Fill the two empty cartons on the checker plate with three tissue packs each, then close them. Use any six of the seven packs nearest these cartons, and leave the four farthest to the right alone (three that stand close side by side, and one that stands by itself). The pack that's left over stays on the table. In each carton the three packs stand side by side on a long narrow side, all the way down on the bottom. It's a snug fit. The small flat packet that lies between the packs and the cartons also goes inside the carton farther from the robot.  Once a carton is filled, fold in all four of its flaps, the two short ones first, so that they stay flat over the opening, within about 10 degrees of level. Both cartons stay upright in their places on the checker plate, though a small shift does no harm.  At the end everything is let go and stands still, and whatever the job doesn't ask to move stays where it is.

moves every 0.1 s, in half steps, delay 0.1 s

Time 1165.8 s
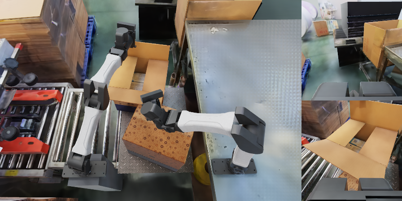C562 R497704346468553578593503536000 L476693459524523594597500475000

R511552494496502488500 L498550474476500505500
R508534494497500490500 L496556455466500508500
R502512496 L491562429451502512500
L488570408441502515500
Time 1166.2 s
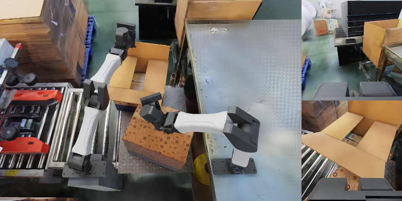C562 R499711345472557578594499535000 L476693458524526594597500475000

R498496497 L485580394435502517500
R499496498 L484586386435502517500
L483602385435504517500
R498496501 L480612387438504517500
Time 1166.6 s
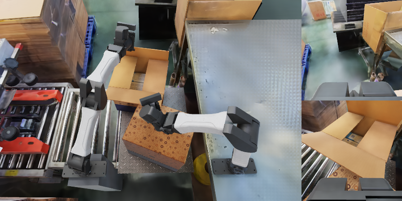C562 R499711345472557578594498535000 L474696447522546586597500475000

L484600409450502513500
R498496501 L487608420456502511500
L487618427462502509500
R498496501 L489624436465502507500
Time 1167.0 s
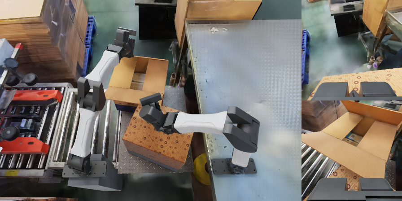C562 R499711345472557578594498535000 L472704437520562576597500475000

L493622450469502506500
L498608471478502504500
L501598484486502501500
L502590486487502502500
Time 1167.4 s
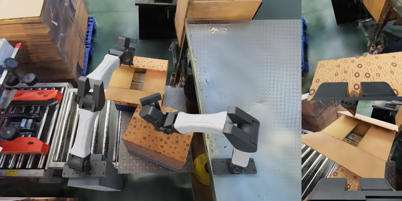C562 R498711345472557578594498535000 L471715430517571568597501475000

L502580489488502501500
L502538493493502500500
L504506495
L504496495
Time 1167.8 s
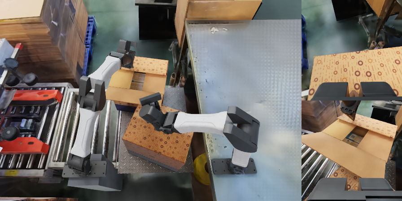C562 R498711345472557578594498535000 L470721429517573566597501475000

L503484490
L502478489
L501474484
L502464486
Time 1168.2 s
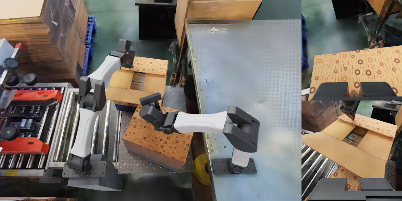C562 R498711345472557578594498535000 L470720428516575565597501474000

L503458488
L503450488
L503446490
L503444490505502496500
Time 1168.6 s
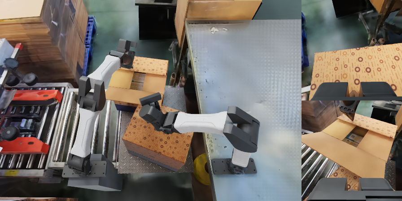C562 R498711345472557578594498535000 L470719427516576563597501474000

L504448489
L503458490
L503466490
L504474489
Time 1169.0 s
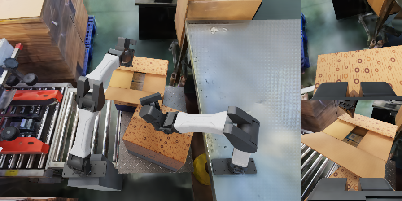C562 R498711345472557578594498535000 L470715427516575565597501474000

L504478489
L503478490
L503478490
L504480492
